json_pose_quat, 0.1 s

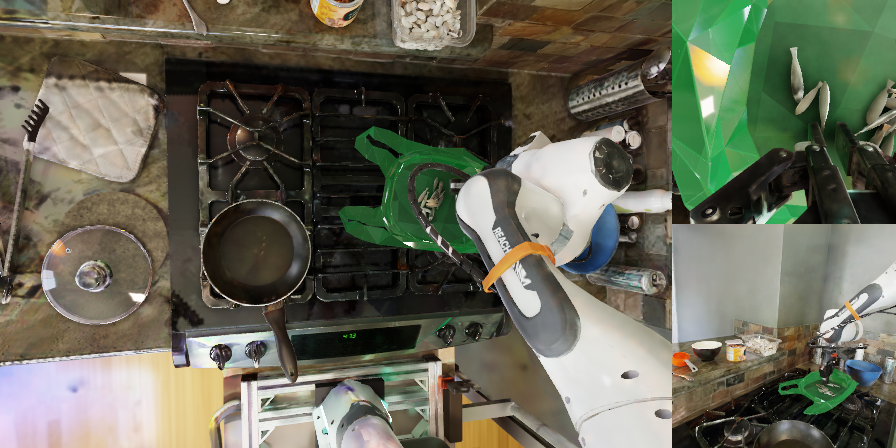R 516 -210 74, 0 0 -100, -1 100 0, 16. Camera 452 209 770, -1 -21 -98, 0 -98 21
{"arm": {"position": [0.516, -0.210, 0.074], "rotation": [0.002, 0.004, -1.000, -0.001], "gripper": 0.016}}

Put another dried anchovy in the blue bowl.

{"arm": {"position": [0.513, -0.209, 0.073], "rotation": [0.001, 0.004, -1.000, 0.001]}}
